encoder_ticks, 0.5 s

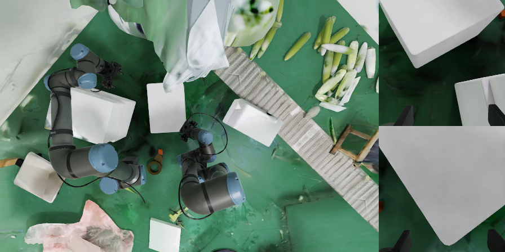R joints -70 -102 -158 0 112 -34, 295 -176 232, 5 42 -90, 83 -52 -19, 87. L joints -76 -119 -82 -89 80 130, 599 210 373, -32 -26 -91, -88 44 18, 87. Camera 452 -213 1565, -10 0 -99, 1 -100 0
1254,890,251,2053,3323,1660,87,1178,691,1115,1036,2963,3526,87

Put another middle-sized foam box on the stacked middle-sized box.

1254,890,251,2053,3323,1660,87,1026,554,1073,1200,2952,3516,88
